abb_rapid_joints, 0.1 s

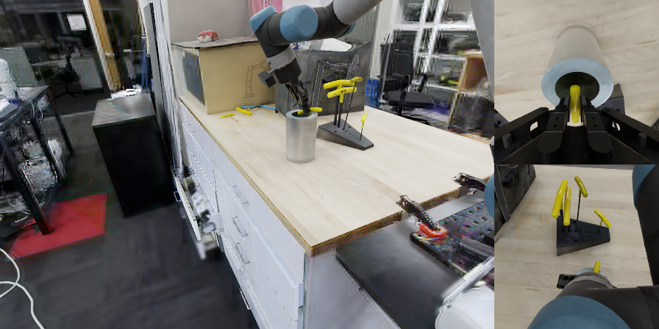R joints -176 -61 91 -112 -115 289, 606 78 178, -10 -43 -90, 98 -22 0, 12. Camera -100 571 440, 82 -33 -48, -40 -91 -7
MoveAbsJ [-175.6,-61.3,91.4,-111.8,-114.7,288.8], vmax, fine, tool0;
g_MoveTo 12.3;

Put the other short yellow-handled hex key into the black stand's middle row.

MoveAbsJ [-175.3,-64.8,89.0,-107.1,-115.0,285.9], vmax, fine, tool0;
g_MoveTo 0.1;
